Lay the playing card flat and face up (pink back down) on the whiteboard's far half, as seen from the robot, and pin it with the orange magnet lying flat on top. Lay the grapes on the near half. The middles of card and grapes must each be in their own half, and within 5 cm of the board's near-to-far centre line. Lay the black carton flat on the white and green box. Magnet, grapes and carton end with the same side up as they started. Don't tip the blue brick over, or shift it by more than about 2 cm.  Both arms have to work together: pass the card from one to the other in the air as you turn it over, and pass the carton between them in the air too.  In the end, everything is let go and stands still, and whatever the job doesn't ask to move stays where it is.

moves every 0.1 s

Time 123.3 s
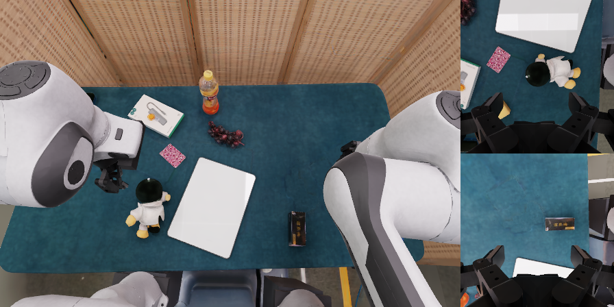C568 R563642292499600500490499401085e551556175 L437643301501600499494499400085e427557184

R495503505 L501508505500503500483
R490507510500501500500 L502517511500505500483
R483512516500502500500 L503530518500509500484
R477517522499504500500 L505542523499511500500
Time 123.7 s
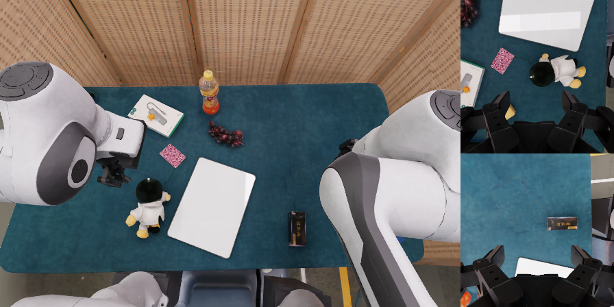C568 R561643294500600501489501401085e551556176 L437645304501600501489501401068e428556186

R474519523499504501500 L505546523498512501500
R473521524498504501500 L506549524497512501500
R473520526498504502500 L506549525497513501500
R474519526498504502500 L505548525498513501500
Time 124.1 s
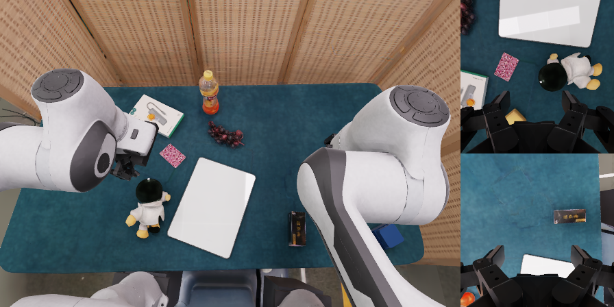C568 R555648299501600501486501401085e551553183 L439657311502600501478501402068e428551199

R473519527498504502500 L504548526498514501500
R472519527498504502500 L504548527498514501500
R472519527499504502500 L504546528498514502500
R472519527499504502500 L504546530498514502500
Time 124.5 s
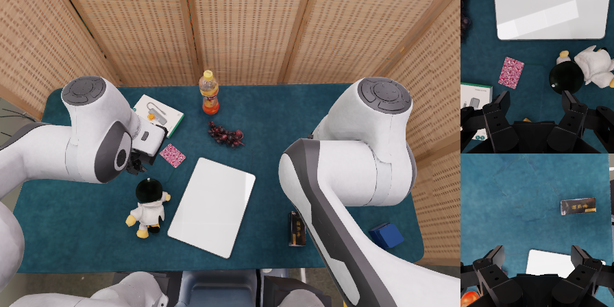C568 R549652305501600501484501401085e551551191 L440668316502600501467501405068e428549212

R471519527499504502500 L505547531499514502500
R472519526498505502500 L504547531499514502500
R471519526498505502500 L504548531498514502500
R471520527498505502500 L504548531498514502500
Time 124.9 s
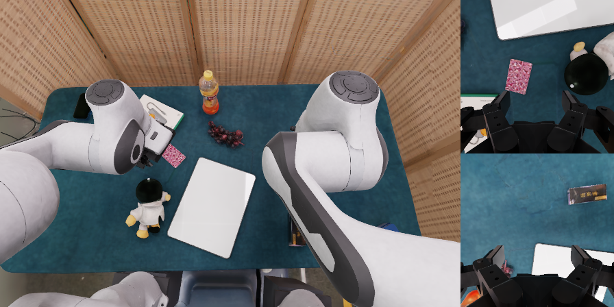C568 R541657312501600501480501402085e551549201 L441682325501600501454501411068e431549230

R472520527499504502500 L504547531498514502500
R471521527499504502500 L505549530499513501500
R471521528498504501500 L505551528499513501500
R472520526498504501500 L505548525499511501500
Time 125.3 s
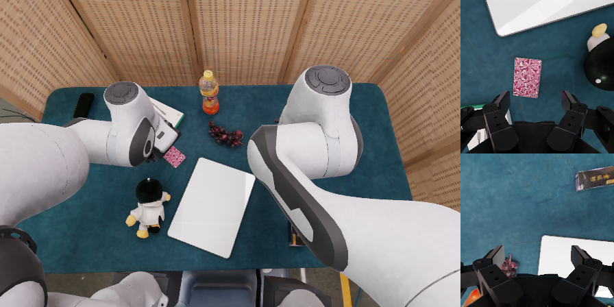C568 R534662319500600501476501403085e550549211 L442694332500600501443501418068e433553246

R471521528498504501500 L505551522499509501500
R470523531499505500500 L505552519499508500500
R476520526499504500500 L505544515499506500500
R475522528499504499500 L504538510499504500500
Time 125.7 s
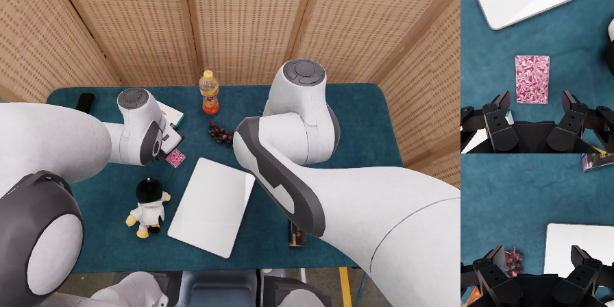C568 R525666325498600500472500404085e549550222 L442706337500600500437500422068e435558259

R474523531499503498500 L505533507
R480519526500503498500 L504523505
R476521528500503499500 L504516504
R474523530499503499500 L504510503
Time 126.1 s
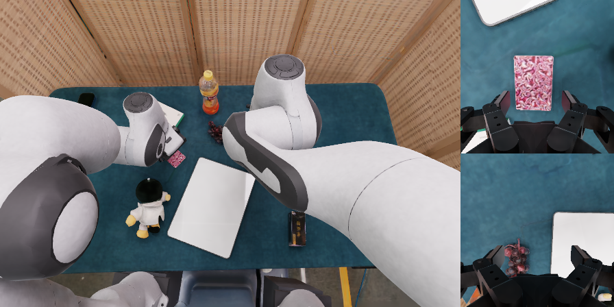C568 R519671332498600500469500405085e549552231 L442711337499600500437500423068e436562264

R480519525499503498500 L504507503
R476521528499503498500 L504506502
R474523531500503498500 L504506502
R479520526500503498500 L503506502
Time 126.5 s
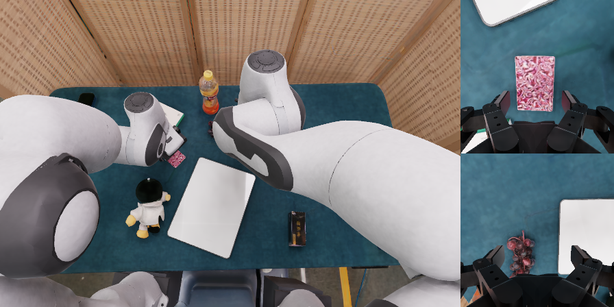C568 R513675338499600500466499406085e548555239 L443712338499600500436500423068e436562264

R476522528500503499500 L502506502
R474524530500503499500 L501504501
R479520526500503498500 L500502501
R476522529500503498500
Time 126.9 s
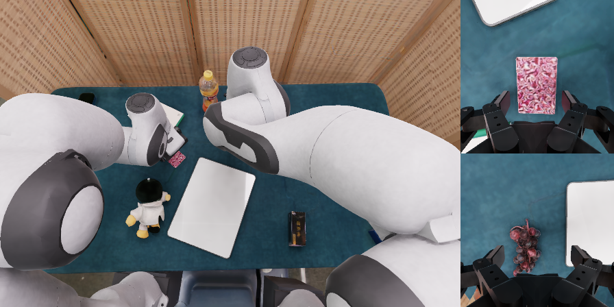C568 R506680344498600500463499407085e546559248 L443713338500600500436500423068e436563266

R475523530500503498500
R480520526500503498500 L500498499
R483524524500503498500 L500498499
R488525521500502498500 L500498499
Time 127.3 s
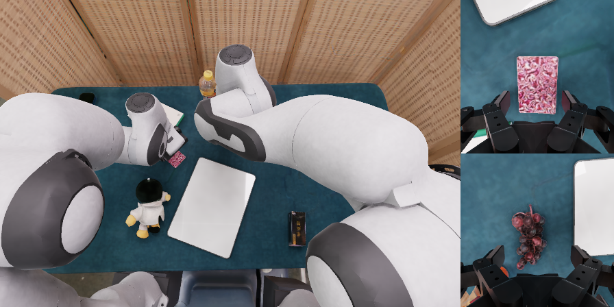C568 R498685351498600500460499408085e544565257 L443713338500600500436500423068e436563266

R490525519500502498500 L500498499
R491523517 L500498499
R492521515501501497500 L500498499
R495515512 L500498499
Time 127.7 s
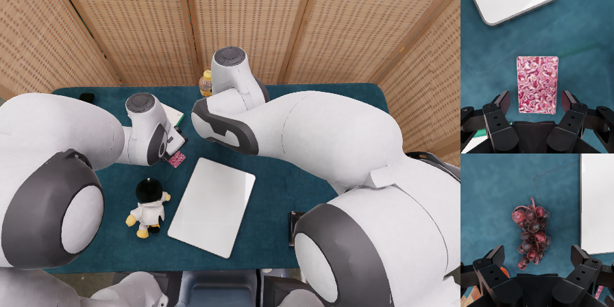C568 R495691354498600499459498409085e542569262 L443713338500600500436500423068e436563266

R497514510 L500498499
R499513508 L500498499
R500513507 L500498499
R500514506 L500498499
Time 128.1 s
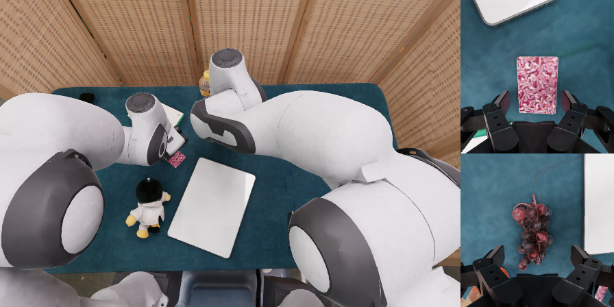C568 R494693355499600499458499409085e541571263 L443713338500600500436500423068e436563266

R500515506 L500498499
R500514506 L500498499
R500512506 L500498499
R501509506 L499499498
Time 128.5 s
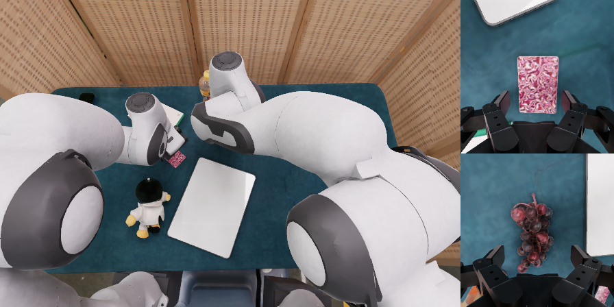C568 R494695355499600499458499409085e541572264 L443713339500600500436500423068e436563266

R501506505 L499499498
R501505505 L499500498
R501505505 L499500498
R501505505 L499500497
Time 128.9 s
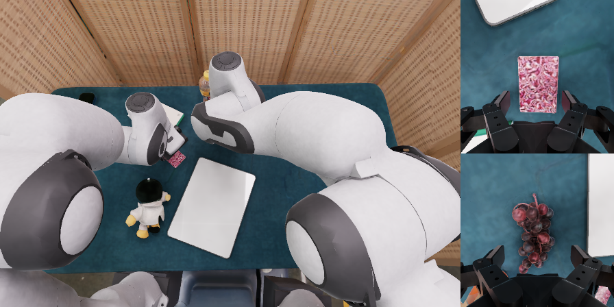C568 R494696355499600500458499409085e541572265 L443713339500600500436500423068e436563266

R500505504 L499500497
R499504503 L499500497
R499503502 L499500498
hold
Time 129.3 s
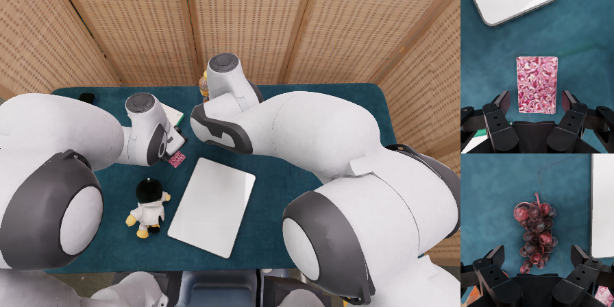C568 R494697356501600500458500409085e540573266 L443713338500600500436500423068e436563266

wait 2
R501498499
R501499499
R501499498
R501499498
R501499498
R501499498
R501499498
R503507498
R505515497500499500500
R506527496500498500500 L500503500
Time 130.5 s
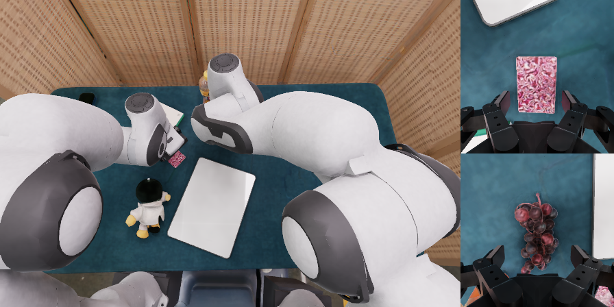C568 R495698356501600500458501409085e540573266 L443713338500600500436500423068e436563265

R506535496 L500506500
R504532497 L500507500
R502530499 L500508500
R500525500 L500510501
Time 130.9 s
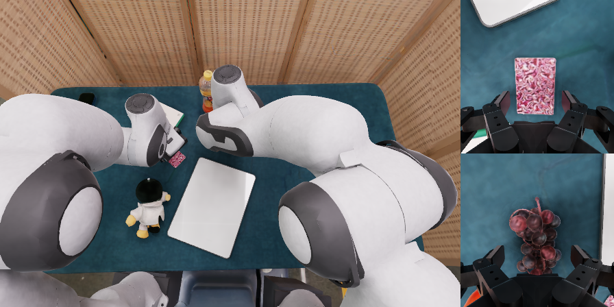C568 R496707355501600500459500409085e540577269 L443713337500600500436500423068e436563265

R499519501 L500510502
R499516501 L500511503
R498514502 L500511504
R498513502 L500512504
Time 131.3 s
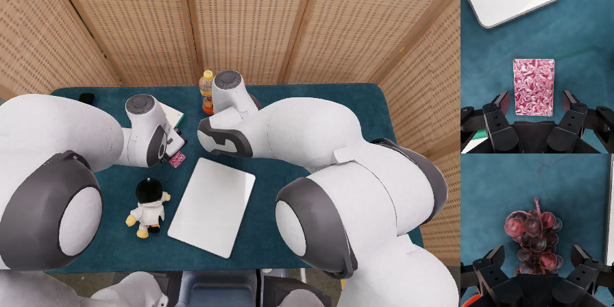C568 R496712355501600500459500409085e539579271 L443714337500600499436499423068e436563266

R498513503 L500513504
R499513503 L500514504
R499511504 L500513505
R499510504 L500513505
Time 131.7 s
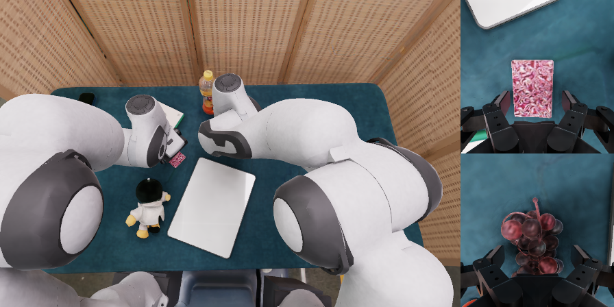C568 R497714354501600500460500408085e539580272 L443714336500600499436499423068e436563266

R498510504 L500513506
R498508504 L501512506
R498506504 L501512507
R498505505 L501511507
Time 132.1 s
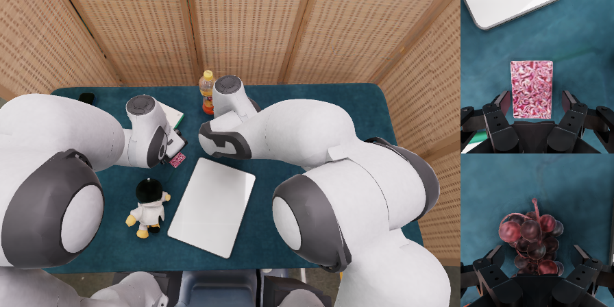C568 R497715354501600500460500408085e539581272 L443715336500600498436499423068e436563266

R498504505 L500511507
R498503505 L500511507
R498504505 L500510506
R498504504 L501508505
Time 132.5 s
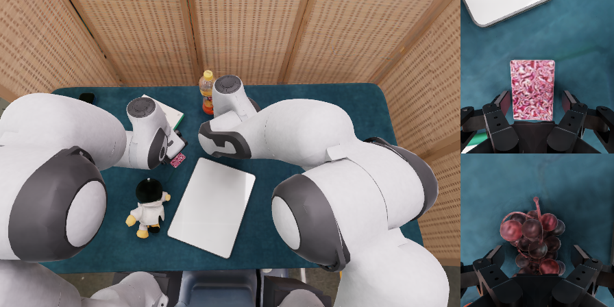C568 R496716355501600500460500408085e539581272 L443716337500600500436500423068e436564267

R499503503 L501504505
R499502502 L501500505
L501498505
L500498503
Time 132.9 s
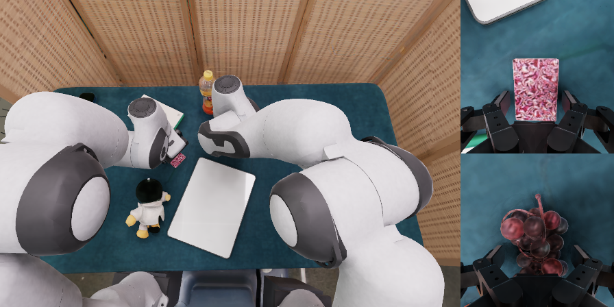C568 R496717356501600500460501408085e538582273 L443718338500600500436500423068e436565269

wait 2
R501499499 L500500498
R501499498 L500500498
R501499498 L500500498
R501499498 L500500498
R501499498
R501499498
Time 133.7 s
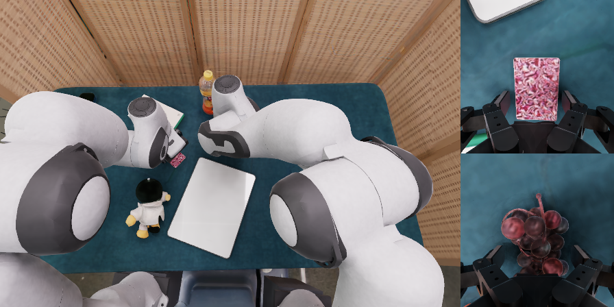C568 R496717356501600500460501408085e538582273 L443718338500600500436500423068e436565269

R501499498
R501499498
R501499498
R501499498499499500460 L500499500500500500495
R501499498499499500460 L500499500500500500495
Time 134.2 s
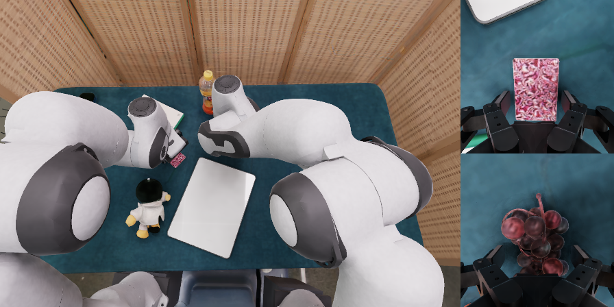C568 R496717356501600500460501408085e538582273 L443718338500600500436500423067e436565269

R501499498499499500460 L500499500500500500490
R501500498499499500460 L500499499500500500494
R501500499499499500460 L500499499500500500489
R501501498499499500460 L499500497500500500494
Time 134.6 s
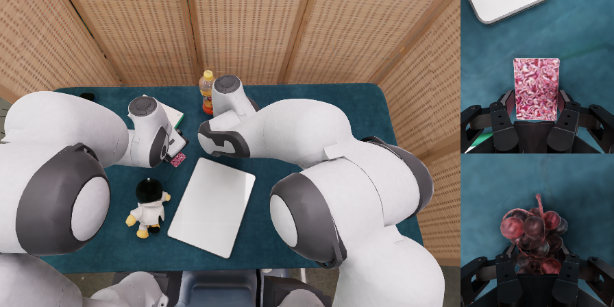C568 R496716356501600500460501408049e538582273 L443717338500600500436500423056e436565269

R501490498499499500460 L499500497500500500489
R501478498499499500460 L499501497500500500494
R499465493 L500501497500500500494
R497453487500498501490 L500501496500500500494
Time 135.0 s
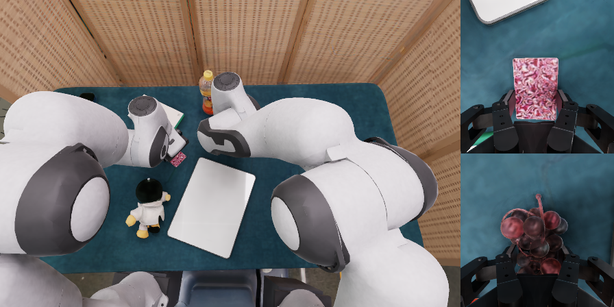C568 R496713356502600500461501408049e538580271 L443717338500600500436500423052e436565269

R496452483 L500501496
R495463470500497502490 L500490496500500500460
R494476459499495502490 L500479496
R493489451498495502490 L501464493498498496490
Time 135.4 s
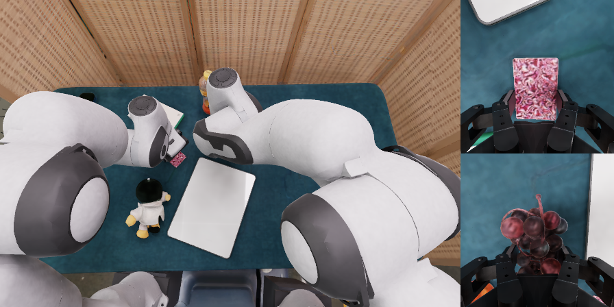C568 R495703351503600501464502407049e539573265 L443717338500600500436500423052e436565269

R492495450499494503490 L503450491497497492490
R493497463500496503490 L502452493498497492490
R493496464501496504490 L502455490497496487490
R492494463501495503490 L504462485495494483490
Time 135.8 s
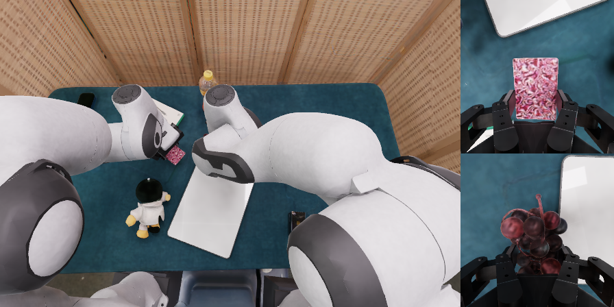C568 R494704336503600499471500404049e540567259 L445706336512599495440503420052e433559260

R490493458501495503490 L505466482493493480490
R489492454501494503490 L505467482492493479490
R489492453501494503490 L505467484492492479490
R489491453501494503490 L506466485493492478490
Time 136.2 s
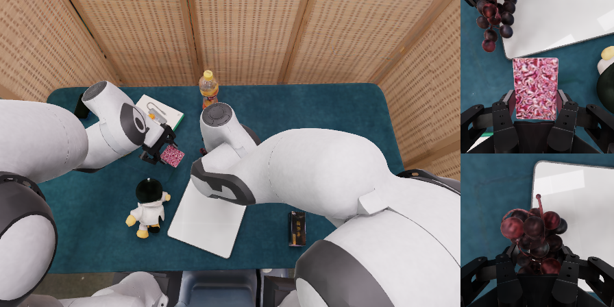C568 R492704323502600499477499403049e540563253 L447698330536593488448509415052e429556255

R490491453502494503490 L507465487493492478490
R489491453502494503490 L508465489493492478490
R489492453502494503490 L507465489492492478490
R489492453501494503490 L506465490492492478490
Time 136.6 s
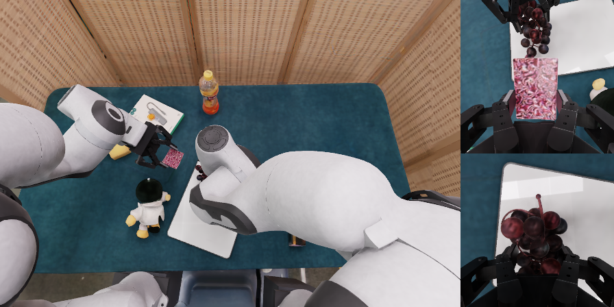C568 R491704310502600499484499401049e540559247 L450691325556582485457513410052e426555252

R489491454501495503490 L505465490492491478490
R489491454501495503490 L504466491492491478490
R489491455501495503490 L503466490492491478490
R489491455502495503490 L503467490492492478490
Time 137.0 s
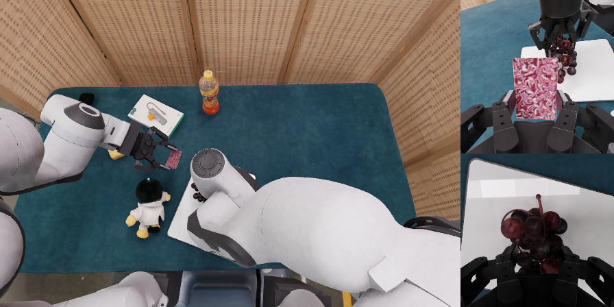C568 R488704294502600498492499400049e539556239 L453682320577561485471514405052e423555251

R490492459502495503490 L503467489492492478490
R490493463502495502490 L503469488491492478490
R491499470502496502490 L503472486491491478490
R491505475502498503490 L503475485490491478490
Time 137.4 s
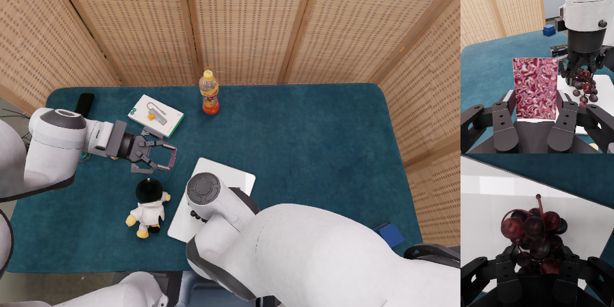C568 R487705283503600499499499400049e539554233 L455672318590543488481512403052e420555250

R492511484502500503490 L503477484490491478490
R493515490501501503490 L503477484490492477490
R493516497 L503478484490492477490
R492518502501502502490 L503479484490492478490
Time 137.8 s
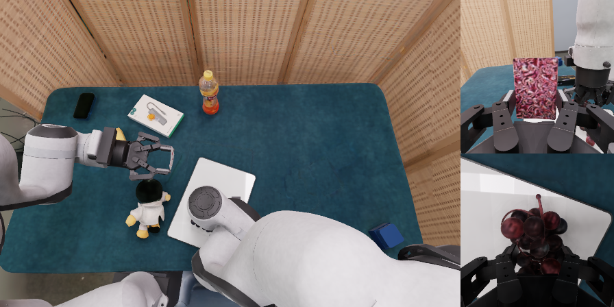C568 R488708277502600500501500400049e538554234 L457663313599516494493507400052e417556251

R491518504500502502490 L502483487491494482490
R490517505500502503490 L501487489492495485490
R489515505500502503490 L500492493495497491490
R488512507500503503490 L499497496497499495490
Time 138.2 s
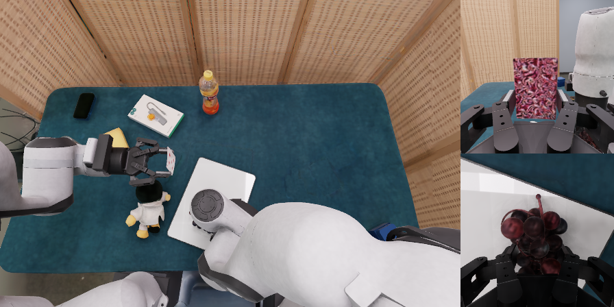C568 R488712276502600500501500400049e536556238 L458659310600501499499502400052e415557252

R488510507500503502490 L498499497498500498490
R488509508501502502490 L498500498
R487507508 L498500498
R488505508501502502490 L498500498
